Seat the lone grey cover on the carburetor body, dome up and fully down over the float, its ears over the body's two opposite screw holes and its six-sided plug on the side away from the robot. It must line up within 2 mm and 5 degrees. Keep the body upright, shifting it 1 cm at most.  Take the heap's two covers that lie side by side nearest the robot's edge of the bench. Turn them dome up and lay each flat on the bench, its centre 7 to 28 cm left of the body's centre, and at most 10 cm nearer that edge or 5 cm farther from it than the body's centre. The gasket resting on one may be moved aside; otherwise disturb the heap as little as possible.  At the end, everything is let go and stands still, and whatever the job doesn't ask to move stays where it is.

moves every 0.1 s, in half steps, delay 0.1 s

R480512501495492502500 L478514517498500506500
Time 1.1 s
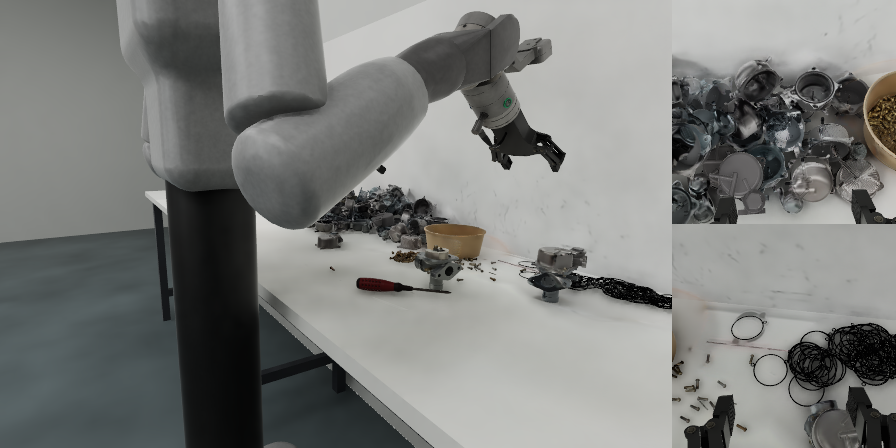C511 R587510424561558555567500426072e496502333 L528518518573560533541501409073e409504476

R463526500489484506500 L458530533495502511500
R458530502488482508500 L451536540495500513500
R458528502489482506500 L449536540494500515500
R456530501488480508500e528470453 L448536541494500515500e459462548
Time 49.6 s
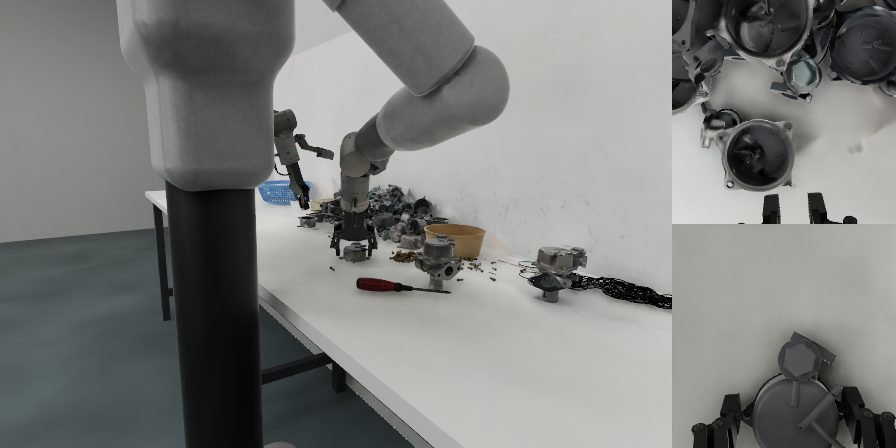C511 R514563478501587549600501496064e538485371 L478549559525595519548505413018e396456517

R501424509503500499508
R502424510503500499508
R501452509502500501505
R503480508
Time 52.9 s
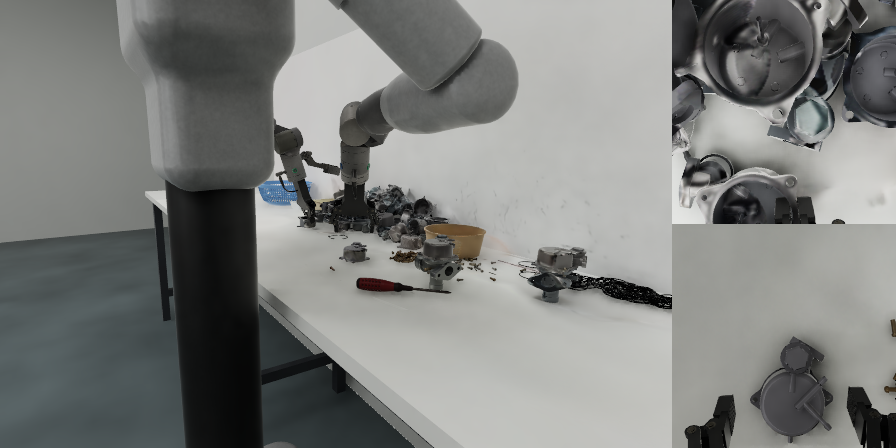C511 R514550478501587549600501496072e540483370 L484562562527594520546505412005e402465517

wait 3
R497490501505504513500 L488496493
R495478502511506526500 L476490486
R501478498509508525500 L475462487499500497495
R501482498507508520500 L482436492498502495495
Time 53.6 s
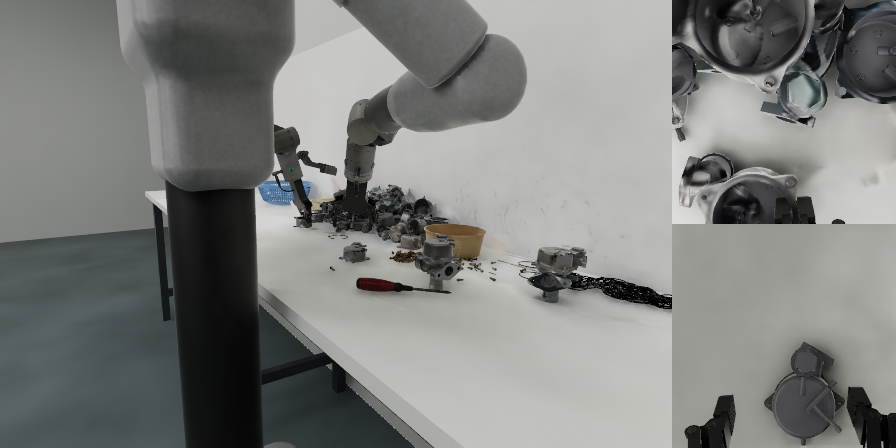C511 R513547479493584553599512494072e541482367 L480560559527595518547504412005e400461517

R496484498507506520500 L486426498500502494495
R496484498508506523500 L493430486496502488495
R498480499510508524500 L497432475493504484495
R499486497508506518500 L497450481496504490495
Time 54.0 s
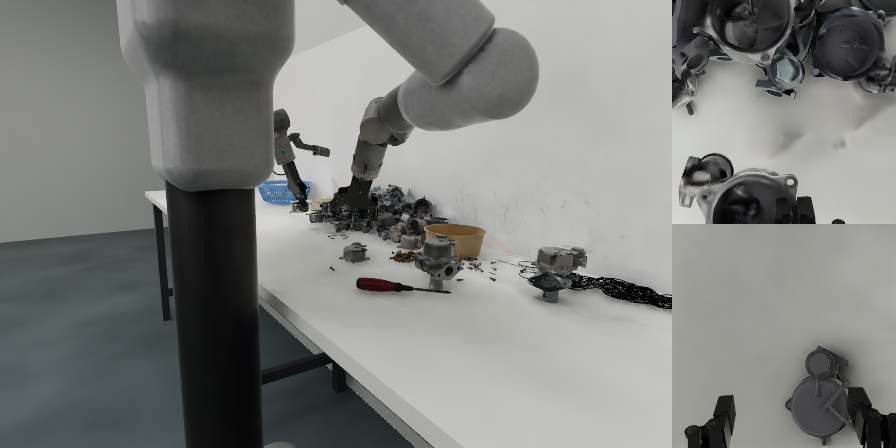C511 R512543479483579559595528490072e541482362 L478547556534593514546497411005e394446518

R499486497507506520500 L505462467493506484495
R496480498507508525500 L515462448487506473495
R501486498506506518500 L503476460490506483495
R501488498506506518500 L503478462490506483495
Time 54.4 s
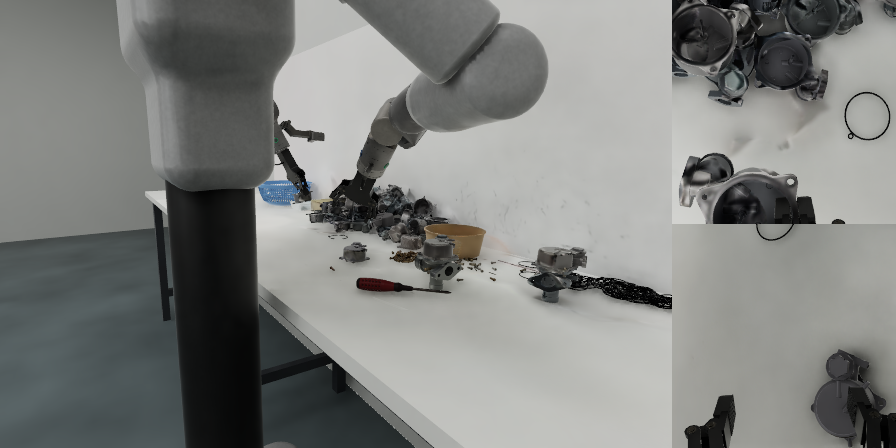C511 R512539480474572564590543489072e541483358 L480538548547588506541484410005e392430518

R498482499508508523500 L515468448487506475495
R501488498506506518500 L508476460490504483495
R501488498505506519500 L509476458491504481495
R498482499509508525500 L519466449487506473495
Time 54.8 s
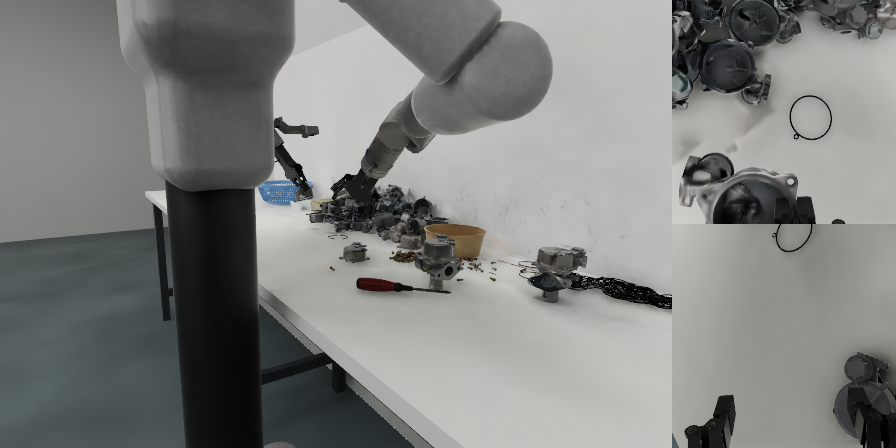C511 R511536480467565569582555488072e540483354 L483534538560580497535470411005e393423516

R503488499506506518500 L511474459489504480495
R500490496506506518500 L511474459489504480495
R498482499508508523500 L517466449487506473495
R502490496505506519500 L512474460491504481495
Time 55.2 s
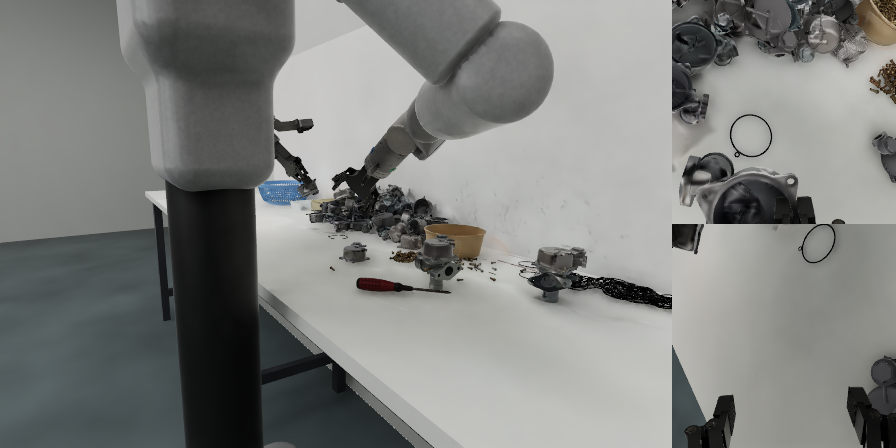C511 R510532480461555574572568488072e539484351 L486528528572568487525456414005e392419515

R501488498505506519500 L512474460489504480495
R498482499508508523500 L519462449485506472495
R499488497506506518500 L512474460489504480495
R499490497505506519500 L513474458489504480495
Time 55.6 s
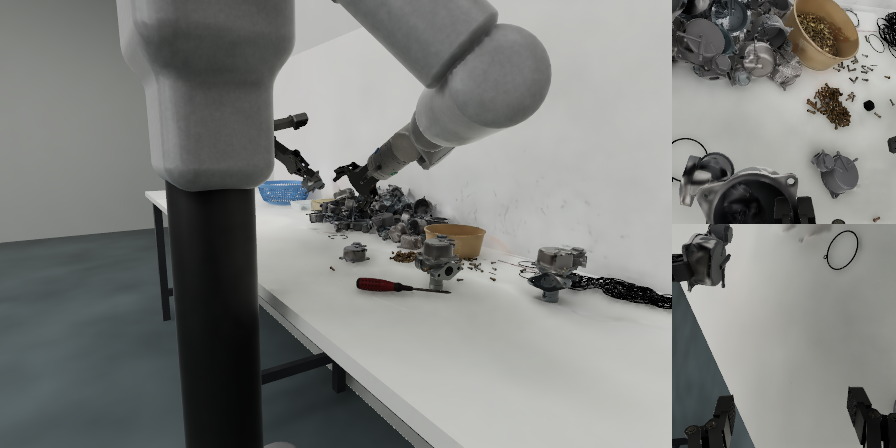C511 R510528480457545578561578489072e537486349 L488522519581554479515445418005e392419515

R500482500509508525500 L520464446485506472495
R501490498506506518500 L514474456489504478495
R501490498506506518500 L513474458489504478495
R498480499509508525500 L518464447485506472495
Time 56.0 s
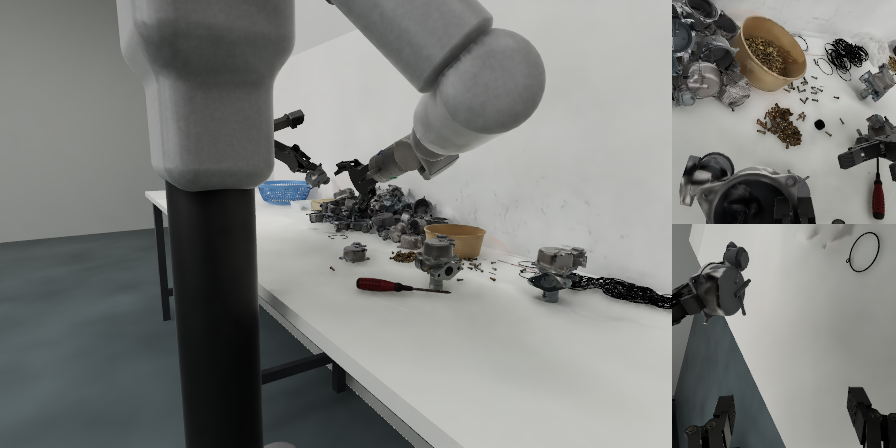C511 R509525481454534582549587491072e535487347 L491516509588539472503437422005e392422516

R501490498505506519500 L514474456489504480495
R499490497506506518500 L513474458489504480495
R498482499508506523500 L518464447485504472495
R498490499505506519500 L514474456488504478495
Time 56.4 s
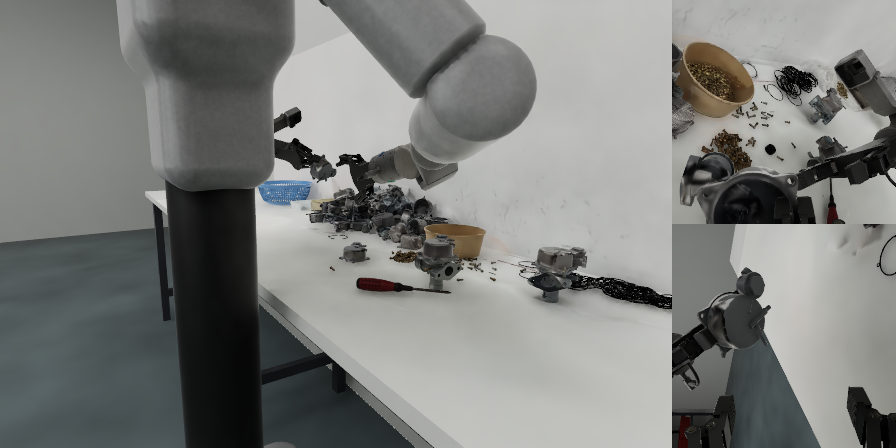C511 R509521481453522586535594495072e533489345 L494510500592521466489431429005e391427517

R500490500506506518500e478516495 L511476459489504480495
R497484501507506520500 L513474458489504478495
R496488498505506519500 L513476458489504480495
R498494499504502510500 L508484475492502488495
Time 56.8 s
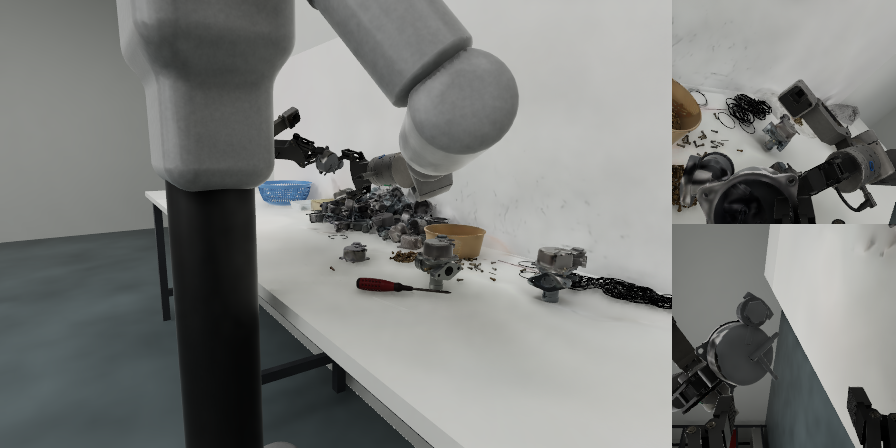C511 R508518481455512588522598498072e529492344 L497505491593504462477427436005e391434517

R498488499506504518500 L506486481496502490495
R497480501507506525500 L507486479496502490495
R496488498506506518500 L504490484497502492495
R498488499507506516500 L500494494
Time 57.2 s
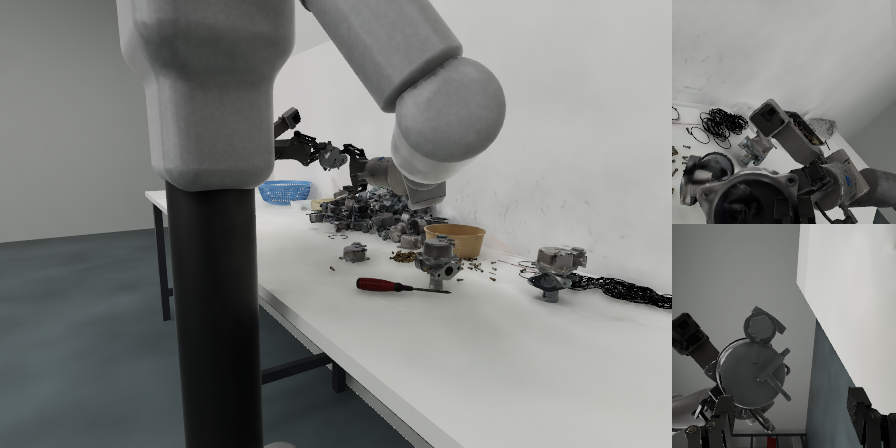C511 R508515481457502590509600502072e527493344 L498502486592495461471426439005e391438518

R498484499507506520500
R497486501505506519500
R497488501506504518500
R498486499508504518500
